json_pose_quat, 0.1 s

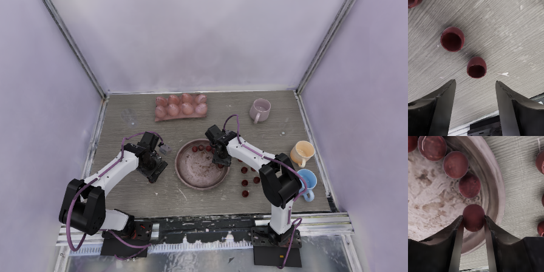R 303 -78 56, 26 -5 -96, -20 -98 0, 28. L 225 238 68, 16 -10 -98, -57 -82 -1, 55. Camera -105 -13 1002, 50 2 -86, 5 -100 0
{"right": {"position": [0.303, -0.078, 0.056], "rotation": [0.011, 0.986, -0.097, 0.133], "gripper": 0.028}, "left": {"position": [0.225, 0.238, 0.068], "rotation": [0.024, 0.950, -0.297, 0.089], "gripper": 0.055}}

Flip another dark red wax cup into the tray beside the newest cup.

{"right": {"position": [0.303, -0.079, 0.056], "rotation": [0.012, 0.986, -0.098, 0.133], "gripper": 0.023}, "left": {"position": [0.223, 0.239, 0.068], "rotation": [0.022, 0.951, -0.295, 0.085]}}
